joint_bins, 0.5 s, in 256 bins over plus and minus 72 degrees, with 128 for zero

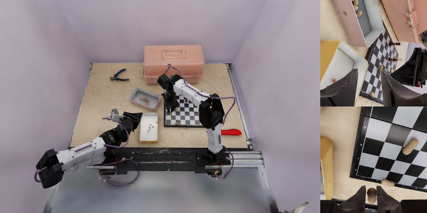R joints 38 118 101 -71 -1 24, 282 -59 94, 0 5 -100, 24 -97 -4, 14. L joints -53 44 15 0 -39 -88, 229 129 128, 91 -18 -38, 29 -40 87, 33. Camera -161 12 962, 48 -1 -88, -1 -100 1

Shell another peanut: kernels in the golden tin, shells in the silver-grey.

128 93 70 198 111 201 32 107 167 125 173 109 114 137
